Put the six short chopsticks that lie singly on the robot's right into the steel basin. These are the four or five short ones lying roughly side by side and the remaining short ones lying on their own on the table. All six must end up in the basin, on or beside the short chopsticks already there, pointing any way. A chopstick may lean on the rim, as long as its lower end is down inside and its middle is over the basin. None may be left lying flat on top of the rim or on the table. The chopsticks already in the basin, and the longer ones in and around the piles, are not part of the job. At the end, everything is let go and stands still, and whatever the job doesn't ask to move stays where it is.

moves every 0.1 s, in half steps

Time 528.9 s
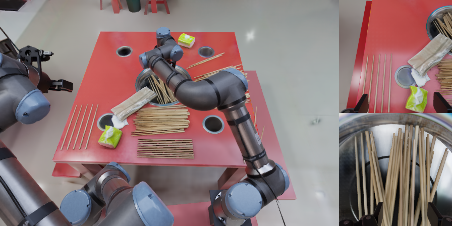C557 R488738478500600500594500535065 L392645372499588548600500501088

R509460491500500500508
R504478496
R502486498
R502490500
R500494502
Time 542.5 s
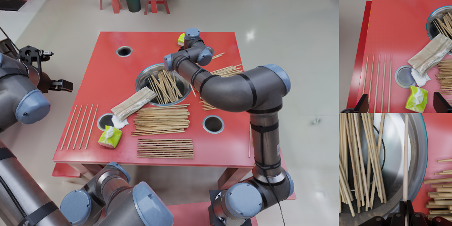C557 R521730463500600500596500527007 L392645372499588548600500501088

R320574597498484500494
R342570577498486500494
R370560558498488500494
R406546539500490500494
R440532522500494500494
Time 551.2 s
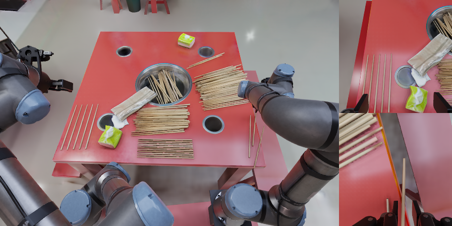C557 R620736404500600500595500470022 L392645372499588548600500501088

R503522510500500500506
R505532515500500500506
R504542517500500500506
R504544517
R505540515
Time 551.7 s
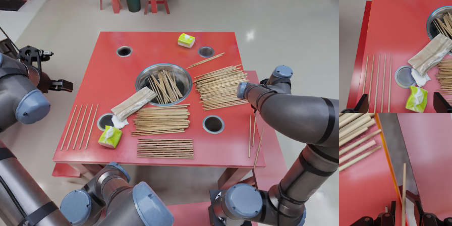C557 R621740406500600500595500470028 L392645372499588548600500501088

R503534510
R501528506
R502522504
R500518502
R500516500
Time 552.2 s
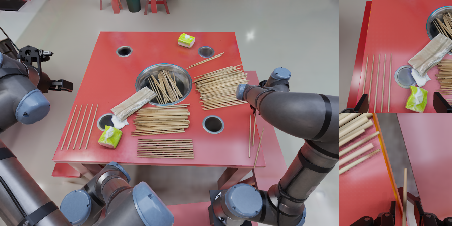C557 R621744407500600500595500470028 L392645372499588548600500501088

R500514498
R500514498
R500514498
R498512498500500500472
R498508498500500500472
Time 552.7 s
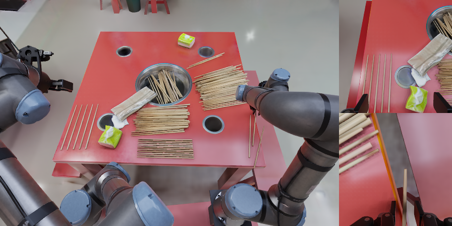C557 R621745407500600500595500470028 L392645372499588548600500501088

R498506498500500500472
R498504500
R500504500500500500480
R500504500500500500494
R500502500500500500495
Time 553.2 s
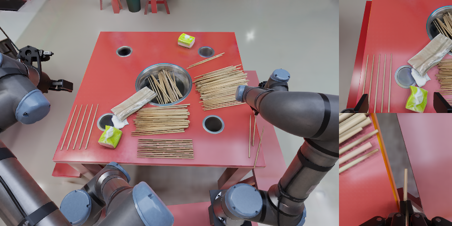C557 R621746407500600501595500470006 L392645372499588548600500501088

R500502500498500500495
hold
hold
hold
hold
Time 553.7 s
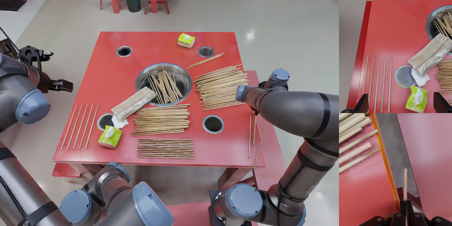C557 R621746407500600500595500470006 L392645372499588548600500501088

R498490498
R498480500
R498456500
R500432502
R493410505
R485396509
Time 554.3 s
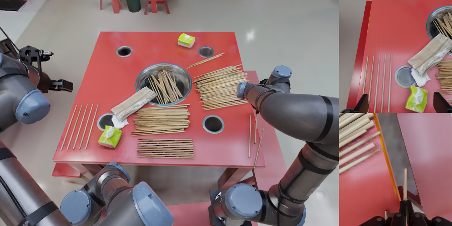C557 R621739406500600499595500470006 L392645372499588548600500501088

R485416509
R487440507
R492462503
R496480502
R498488502
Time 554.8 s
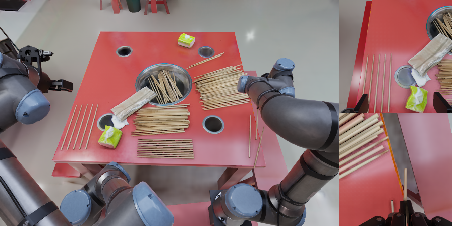C557 R619730407500600499595500470006 L392645372499588548600500501088

hold
hold
R502506500
R502506500
R502506500
R502506500
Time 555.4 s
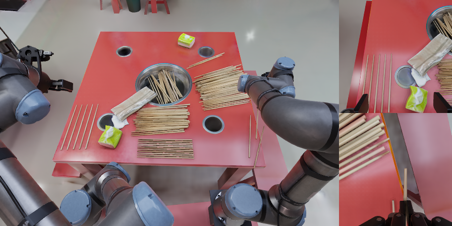C557 R619730408500600500595500470006 L392645372499588548600500501088

R502506498
R500504498
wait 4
R497498508
R487496529500498500495
R472492564500494500495
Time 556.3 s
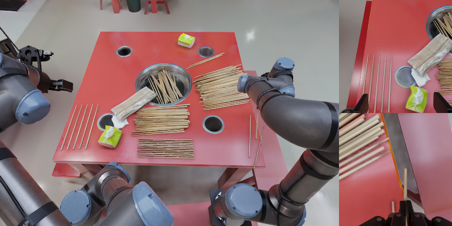C557 R619730408500600499596500470006 L392645372499588548600500501088

R450488606502488500495
R424486645502482500495
R394486683500476500495
R363486714500472500495
R385490672500476500495
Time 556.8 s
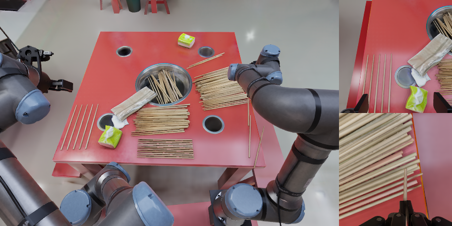C557 R607728430500600500598500480006 L392645372499588548600500501088

R358494685500474500495
R329498694500472500495
R356500655500476500495
R319504669500472500495
R284510674500470500495
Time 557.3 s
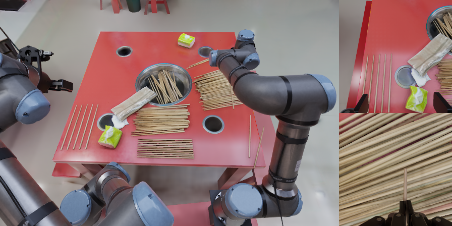C557 R584728457500600500600500493006 L392645372499588548600500501088

R320508637500476500495
R283514642500472500495
R256522637500468500495
R299518605500474500495
R269524602500472500495
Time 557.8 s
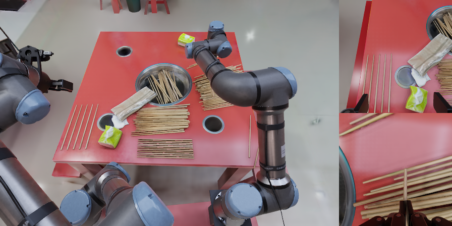C557 R552730478500600500600500508006 L392645372499588548600500501088

R248530590500470500495
R297526567500476500495
R276532557500474500495
R269534542500474500495
R258538531500472500495
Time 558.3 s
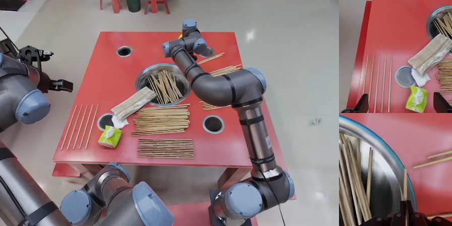C557 R519735489500600500598500522006 L392645372499588548600500501088

R261540519500474500495
R284538507500476500495
R321532499500480500495
R368524495500484500495
R414516496500490500495
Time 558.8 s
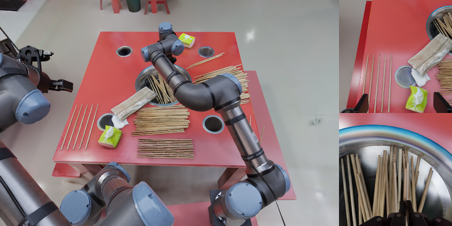C557 R489740490500600500594500533006 L392645372499588548600500501088

R450510497
R474506498
R486502499
R492502499
hold
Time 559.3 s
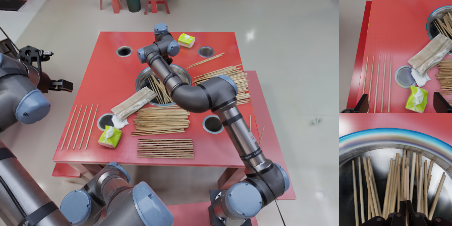C557 R485741490500600500594500535006 L392645372499588548600500501088

hold
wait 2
R502510500
R502522500
R502534500
R502544500
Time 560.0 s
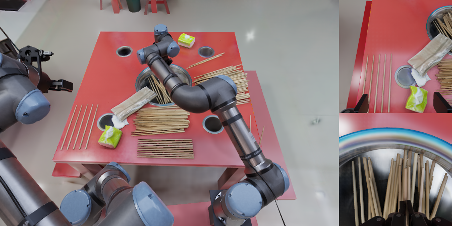C557 R484743490500600500594500535006 L392645372499588548600500501088

R502548500
R502546500
R502542500
R502534500
R502528500
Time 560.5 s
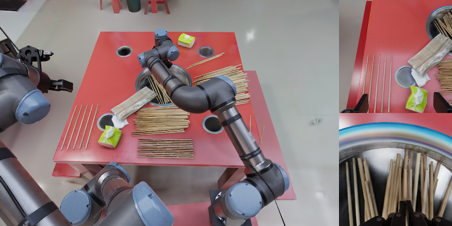C557 R484749490500600500594500535006 L392645372499588548600500501088

R502522500
R502516500
R502512500500500500518
R502508500500500500518
R502506500500500500518
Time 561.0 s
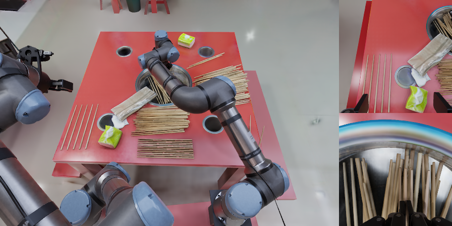C557 R484751490500600500594500535008 L392645372499588548600500501088

R502504500500500500518
R502502500500500500514
hold
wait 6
R500482500
R500466500
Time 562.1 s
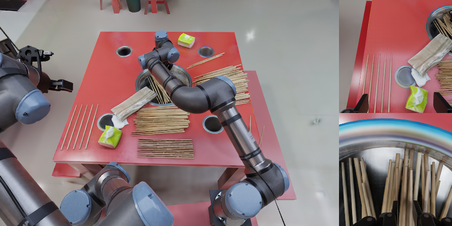C557 R484752490500600500594500535024 L392645372499588548600500501088

R502438498500500500540
R504408496502500500540
R511394489502500502540
R520388482502500500540
R518412484500500500540
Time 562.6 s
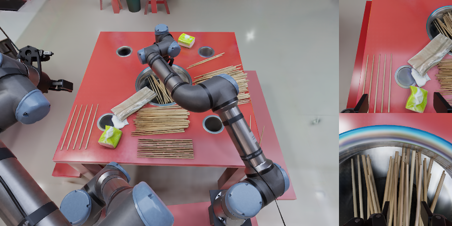C557 R486740489500600500594500535052 L392645372499588548600500501088

R513440485500500500539
R509464491500500500525
R505480494500500500521
R502488496500500500517
R502492498500500500507
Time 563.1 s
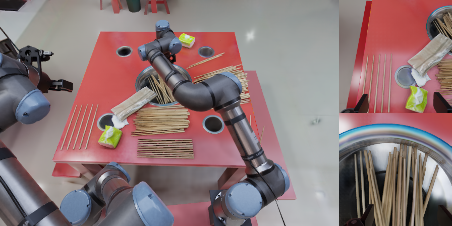C557 R487734488500600500594500535084 L392645372499588548600500501088

R500496500
R500498500
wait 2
R504498500
R520496500500502500500
R542490498500506500500
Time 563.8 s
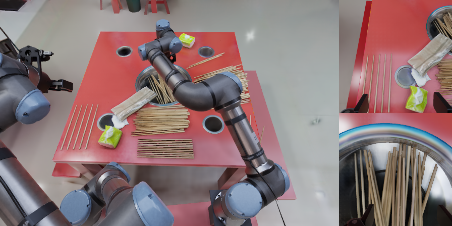C557 R488734487500600500594500535084 L392645372499588548600500501088

R573484497500508500500
R603476492500512500500
R634470483500516500500
R665466472500520500500
R691464456500522500500
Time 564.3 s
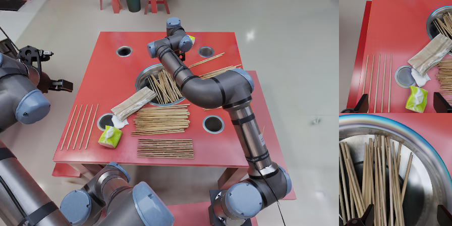C557 R504730486500600500596500528084 L392645372499588548600500501088

R715462438500526500500
R733464418500528500500
R745466393500530500500
R692476410500524500500
R695480390500524500500
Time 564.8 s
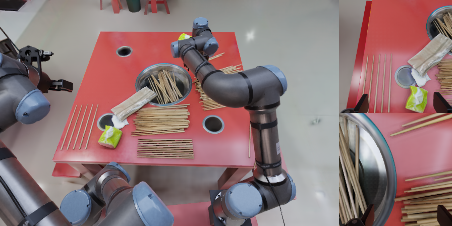C557 R538724474500600500599500515084 L392645372499588548600500501088

R702484367500526500500
R719488336500530500500
R674492362502524500500
R678498338502526500500
R676504316502526500500
